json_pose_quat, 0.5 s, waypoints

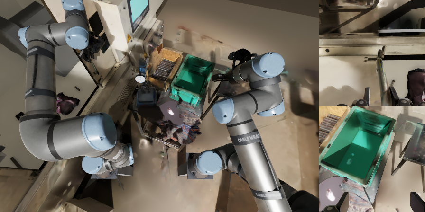R 374 -370 432, 49 -1 -87, -3 -100 0, 87. L 529 352 420, 8 21 -97, -94 34 0, 32. Camera -83 -41 1017, 46 0 -89, 1 -100 0
{"right": {"position": [0.374, -0.370, 0.432], "rotation": [0.002, 0.968, -0.013, 0.252], "gripper": 0.087}, "left": {"position": [0.529, 0.352, 0.420], "rotation": [0.094, -0.569, 0.814, 0.065], "gripper": 0.032}}

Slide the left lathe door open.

{"left": {"position": [0.499, 0.322, 0.440], "rotation": [0.094, -0.569, 0.815, 0.065]}}
